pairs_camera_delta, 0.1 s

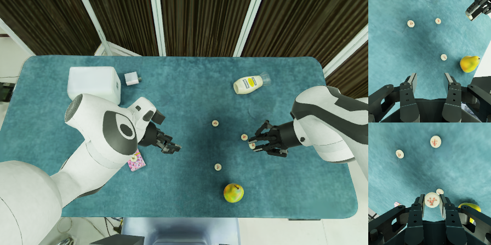R 245 74 741, -60 31 74, 57 81 12, 24. L -40 67 705, 60 30 74, 57 49 -66, 45. Camera 854, 1 -37 -93

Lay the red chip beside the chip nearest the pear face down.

R: position x=-7 y=-10 z=-21 rotation rx=+0.2 ry=-8.0 rz=+3.9 grip=-24 | L: position x=+34 y=-7 z=-6 rotation rx=-0.1 ry=+5.1 rz=-2.0
